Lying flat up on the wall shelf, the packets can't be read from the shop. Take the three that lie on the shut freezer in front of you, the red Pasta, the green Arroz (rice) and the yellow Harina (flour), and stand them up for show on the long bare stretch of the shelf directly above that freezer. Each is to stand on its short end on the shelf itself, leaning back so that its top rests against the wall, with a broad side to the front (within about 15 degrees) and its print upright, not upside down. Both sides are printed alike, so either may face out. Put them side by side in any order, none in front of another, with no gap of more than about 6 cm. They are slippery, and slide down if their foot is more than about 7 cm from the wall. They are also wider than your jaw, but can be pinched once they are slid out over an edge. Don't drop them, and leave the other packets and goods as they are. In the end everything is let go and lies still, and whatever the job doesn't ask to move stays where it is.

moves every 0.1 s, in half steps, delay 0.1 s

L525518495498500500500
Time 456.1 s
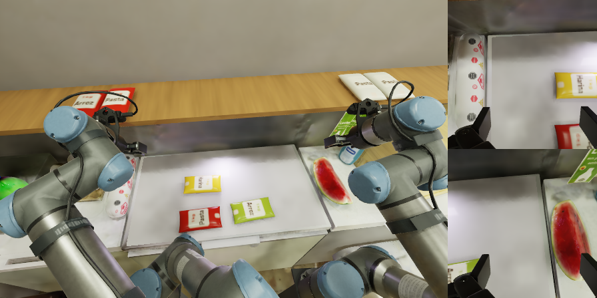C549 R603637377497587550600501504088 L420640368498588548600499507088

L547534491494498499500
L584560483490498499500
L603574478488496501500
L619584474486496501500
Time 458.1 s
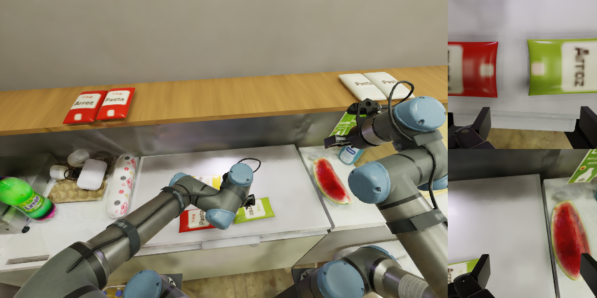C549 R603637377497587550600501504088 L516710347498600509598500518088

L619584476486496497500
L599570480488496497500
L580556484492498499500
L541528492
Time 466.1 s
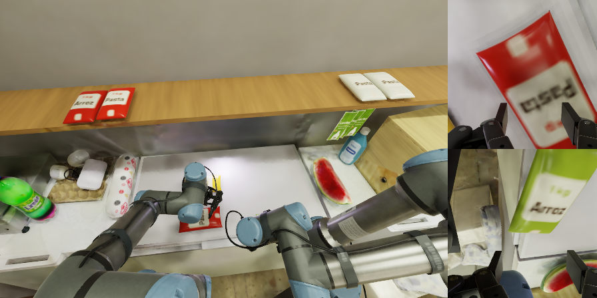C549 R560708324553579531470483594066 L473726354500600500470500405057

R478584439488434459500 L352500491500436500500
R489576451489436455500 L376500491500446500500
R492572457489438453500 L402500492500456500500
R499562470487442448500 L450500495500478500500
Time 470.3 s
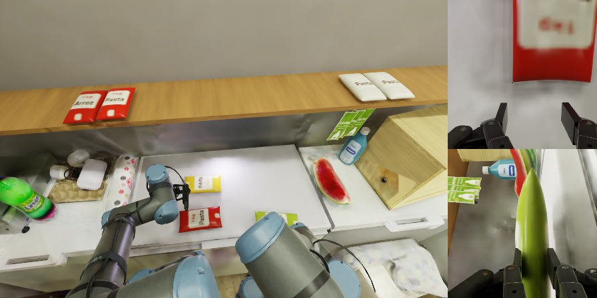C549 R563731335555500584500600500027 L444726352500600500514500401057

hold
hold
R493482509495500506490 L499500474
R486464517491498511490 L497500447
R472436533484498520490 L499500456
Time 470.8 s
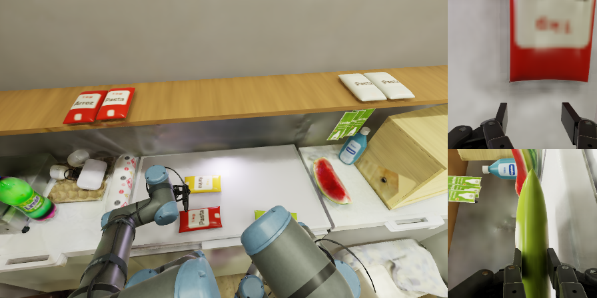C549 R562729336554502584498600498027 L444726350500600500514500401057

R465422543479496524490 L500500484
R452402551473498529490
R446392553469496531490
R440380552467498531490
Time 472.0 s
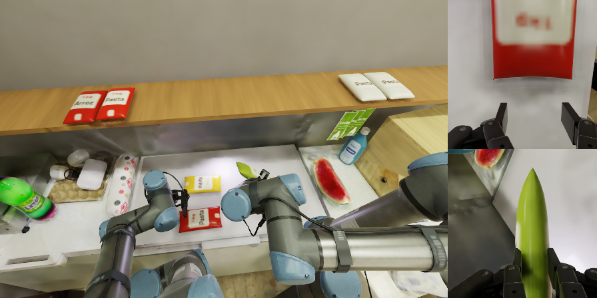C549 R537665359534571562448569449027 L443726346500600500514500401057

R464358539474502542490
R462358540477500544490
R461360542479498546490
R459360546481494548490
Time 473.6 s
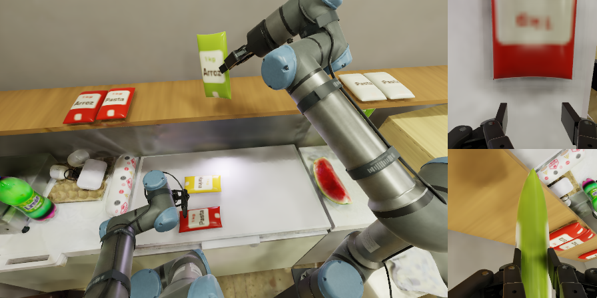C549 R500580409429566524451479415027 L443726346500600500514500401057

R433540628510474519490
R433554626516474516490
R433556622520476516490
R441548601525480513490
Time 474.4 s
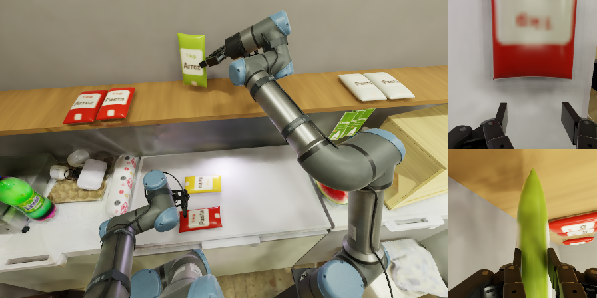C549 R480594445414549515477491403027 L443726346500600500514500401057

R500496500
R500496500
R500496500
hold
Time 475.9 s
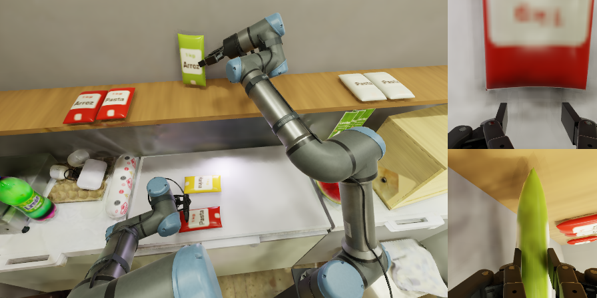C549 R478599455414549513478487403027 L444737346500600500514500401057

R499518512 L520518500
R500510502500500500518 L514504499
R502504500500500500518 L506502499
R502504500500500500518
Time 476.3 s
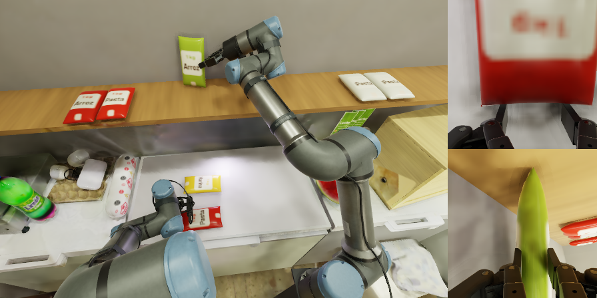C549 R477602457414549513478486403030 L446741346500600500514500401057

R502502500498500500511
hold
hold
hold
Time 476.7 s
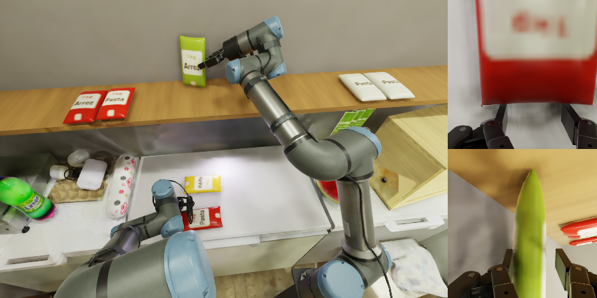C549 R477601457413548513478486403045 L446741346500600500514500401057

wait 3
R514502497 L519500510500512500500
R529502495 L536500522500522500500
R550500485502504500460 L565500535500536500500
R559494478506510501460 L578500540500542500500
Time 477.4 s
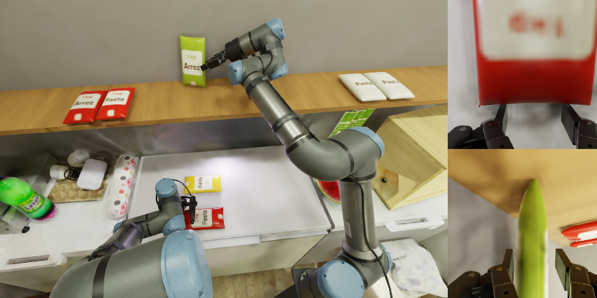C549 R480603457414549513478485404044 L451741348500600500505500400057

R544502460508526497460 L594500528500536500500
R523510448513538495473 L597500512500526500500
R483514446515552495488 L599500496500510500500
R462514458519558496500 L600500490
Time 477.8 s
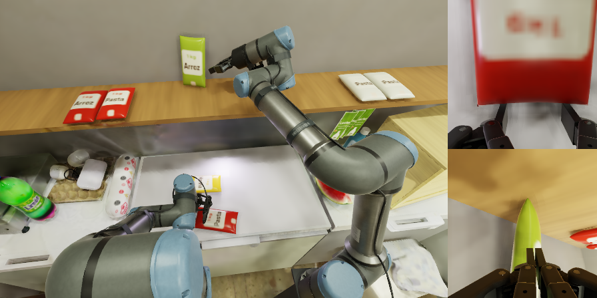C549 R487605450419550530460491409002 L467741352500600500485500401057

R443508486514550497500 L600500486
R447502509512538497500 L600500486
R464498533506518501500 L600498488
R480498538504508500500 L600498486
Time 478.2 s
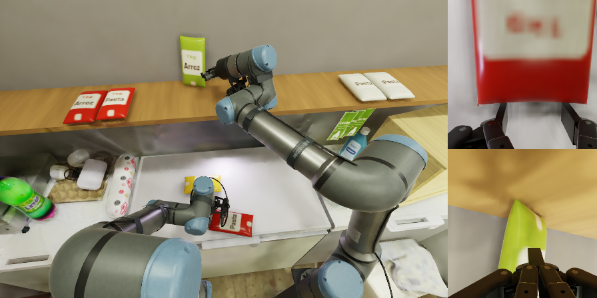C549 R478608449433548557436500424001 L485741349500600500485500401057

R494498544 L600500486
R494498544 L600502484
R496500538 L597502478500490500500
R497500530 L596500470500480500500
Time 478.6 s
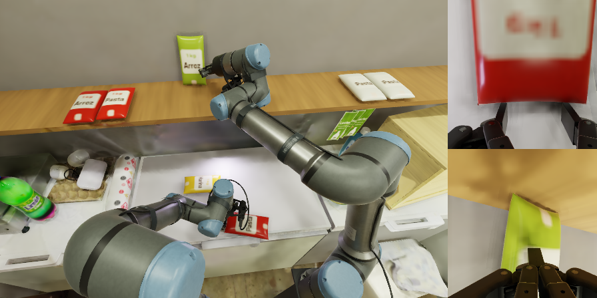C549 R476607456434547558434500425000 L503741347500600500485500401057

R499500514 L594500469500476502500
R499500508 L597500476500478502500
R504498480 L598500488500488500500
R506498460 L599500494
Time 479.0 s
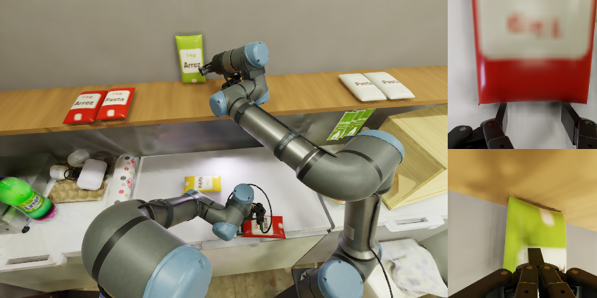C549 R476608459434547558434500425000 L521741342500600500499500400057

R517488429500500500540 L583502498
R527476416500500500540 L564502499
R549454413500500500540 L540502500
R565438420502498502540 L532500501
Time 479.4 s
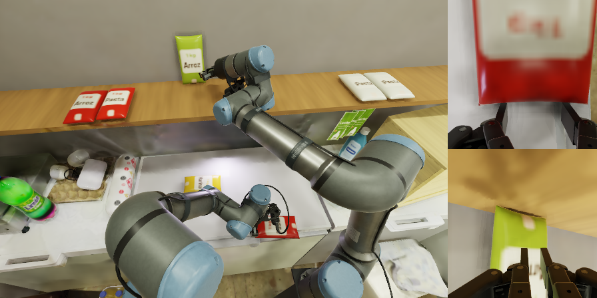C549 R480606447434548558434500425021 L535741341500600500500500400057

R563440438502498502539 L516500500
R551452453500500500527 L508500499
R525472474500500500514
R511486489
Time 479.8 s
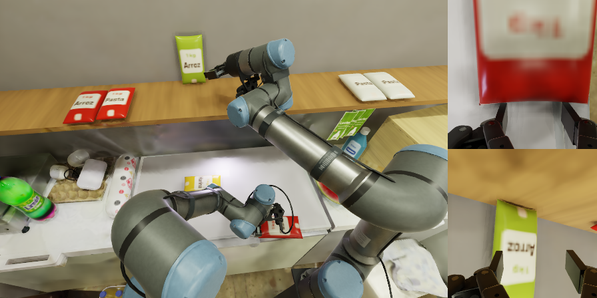C549 R489597436434547558434500425065 L537741341500600500500500400057

R500496498
hold
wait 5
R522506478501504488500 L494484501
R543514456500506478500 L486468501
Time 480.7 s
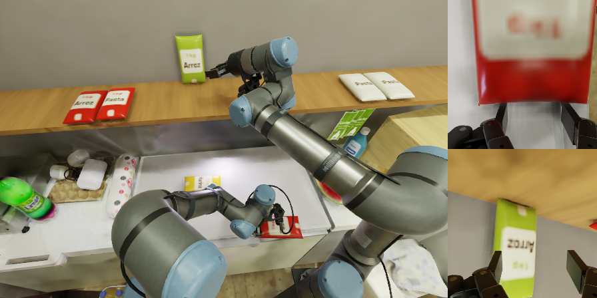C549 R491596435434547558434500425066 L537741341500600500500500400057

R571526419502510462500 L471428511
R583534400503512454500 L460400520
R589540382505512448500 L423422546502498500500
R583542380505512448500 L393466563502496500500
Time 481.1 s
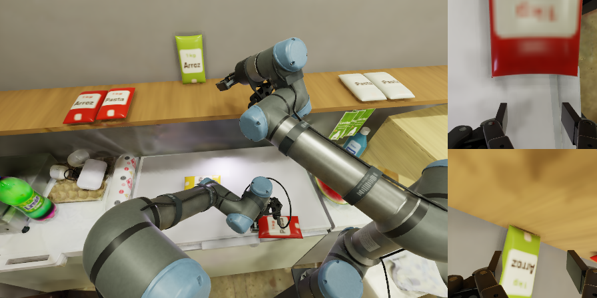C549 R503601421451561562432518429066 L532728343500600500500500400057

R573552379505512452500 L368500575
R567560380505514456500 L370498575500496500500
R558576385502514460500 L370498575
R550584387502512462500 L370498575
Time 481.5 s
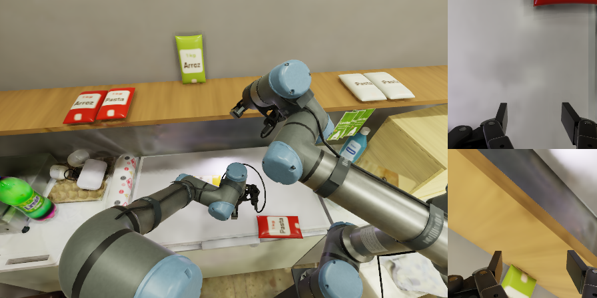C549 R517611399476570567435540435066 L509726357500600500502500400057

R539598393502508464500 L370498573500498500500
R533604399502506464500 L370498573
R528612406504504464500 L370500573500496500500
R524614408506502464500 L370500575
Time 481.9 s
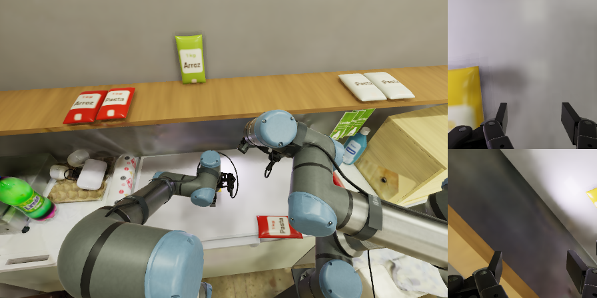C549 R524629379497573569443555439066 L486726370500600500503500400057

R521620412508500465500 L372500575500496500500
R519620415508498465500 L372500575
R520622420510496463500 L372500575500496500500
R520622420510494463500 L370500575
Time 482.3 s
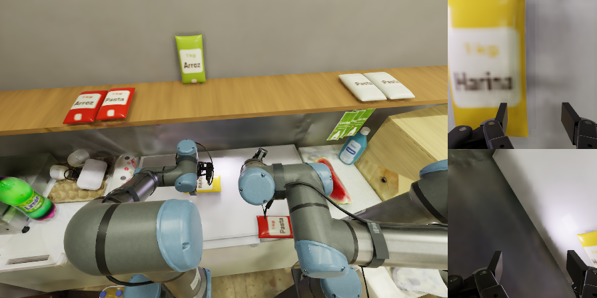C549 R529651363513568572458569442066 L462726384500600500505500400057

R524622420512494461500 L391500563
R527622418514494459500 L412500549500498500500
R532620419519494456500 L455500526
R534620419521496456500 L481500510
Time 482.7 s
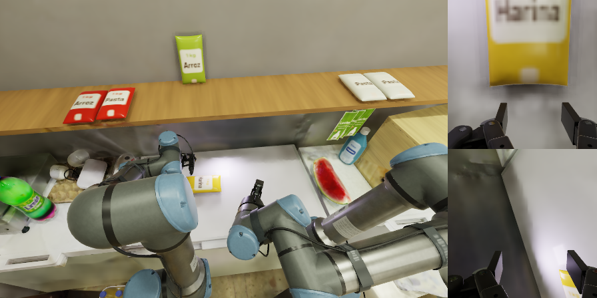C549 R533674348527557578479582447066 L444726395500600500507500400057

R538618420522498458500
R540616420526500460500
R546616424528502465500
R548620428529506469500
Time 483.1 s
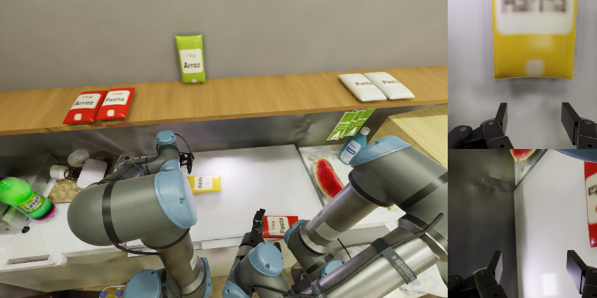C549 R540696333538536585503591460066 L442726396500600500507500400057

R552624441532510481500
R553626451533514489500
R557626474536516504500
R558626488537516510500
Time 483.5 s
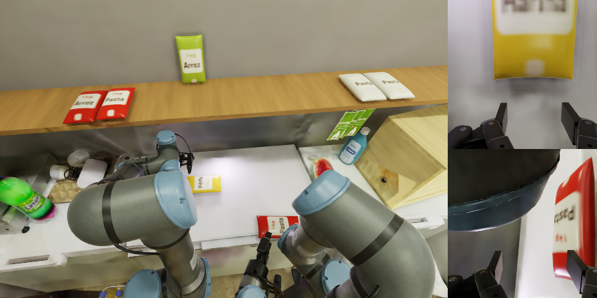C549 R550719323547514587511597478066 L442726396500600500507500400057

R550602507537514516500
R541578512533512515500
R523538512519506512500
R510516505508502505500
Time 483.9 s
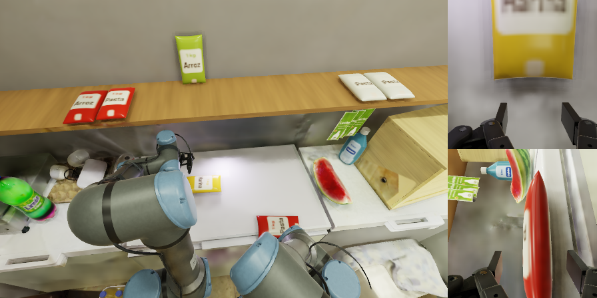C549 R558736323554501584501600498066 L442726396500600500507500400057

hold
hold
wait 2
R514500520
R528500539
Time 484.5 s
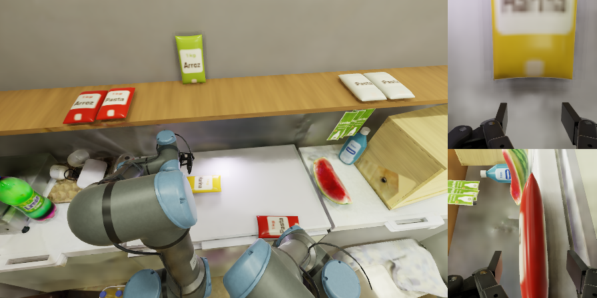C549 R559737324555500584500600500066 L442726396500600500507500400057

R539500554
R537500554
R523500534500500500460
R511500515500500500460
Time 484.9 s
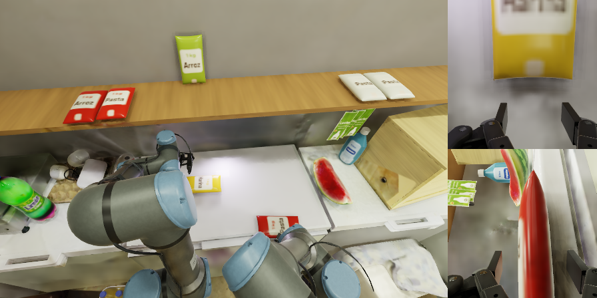C549 R565737333555500584500600500065 L442726396500600500507500400057

R500500500500500500460
R500498500500500500460
R500498500500500500467
R500498500500500500473
